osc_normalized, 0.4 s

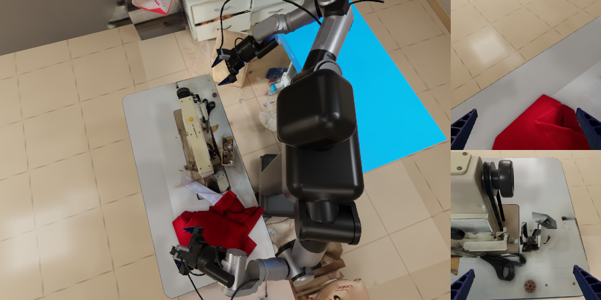R 340 -431 210, 76 28 -58, 35 -93 1, 103. L 437 330 202, 78 -20 -59, -26 -97 -2, 103. Camera 260 203 1123, 2 -27 -96, -100 -5 0

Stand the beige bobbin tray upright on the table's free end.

[-0.017, 0.081, -0.015, 0.030, -0.008, 0.071, -1.00, 0.000, 0.000, 0.000, 0.000, 0.000, 0.000, -1.00]
